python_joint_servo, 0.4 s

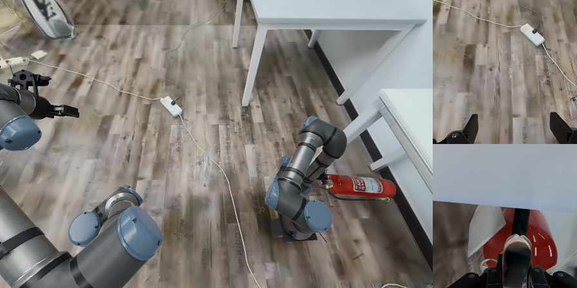R joints 54 -5 115 -243 -156 -50, 283 -796 118, -32 -90 -30, -2 -31 95, 26. L joints -45 -54 -110 -86 71 42, 374 512 715, 47 1 -88, 0 -100 -1, 87. Camera -105 -12 1277, 51 -6 -86, -6 -100 3
right.servo_j([0.939, -0.081, 2.011, -4.239, -2.728, -0.878])
right.gripper.move(0.026)
left.servo_j([-0.783, -0.937, -1.918, -1.493, 1.238, 0.725])
left.gripper.move(0.087)

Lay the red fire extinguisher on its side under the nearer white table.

right.servo_j([0.913, -0.008, 1.927, -4.270, -2.705, -0.924])
right.gripper.move(0.000)
